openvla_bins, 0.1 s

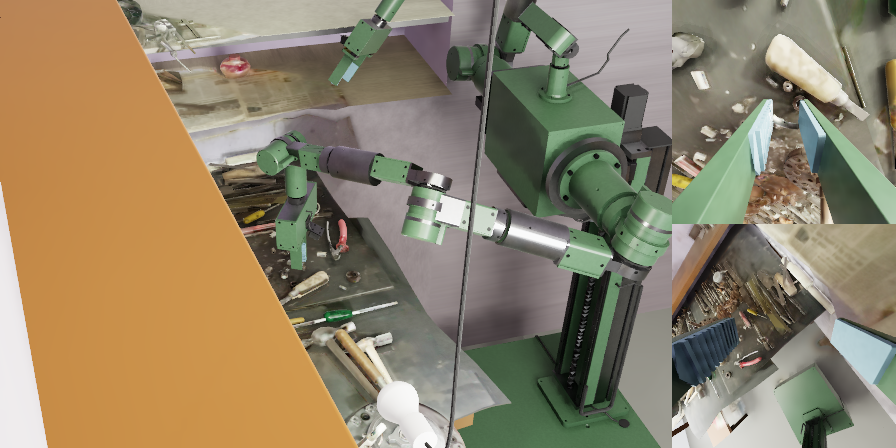R 13 -349 2130, -55 75 37, 31 -23 92, 86. L -79 75 1906, 1 82 58, -24 56 -79, 23. Camera 1220, 0 -82 -58

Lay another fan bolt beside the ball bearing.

128 128 128 128 128 128 253 145 125 135 128 148 143 0
